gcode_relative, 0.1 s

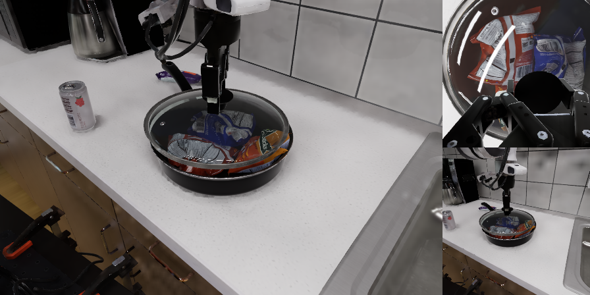R 480 -121 127, -3 1 -100, 91 41 -2, 59. Camera 37 -425 423, 67 44 -60, 55 -83 0

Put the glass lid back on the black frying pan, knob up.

G91 G1 X-0.1 Y-0.2 Z-0.7 A0.0 B0.0 C0.0 S18.4
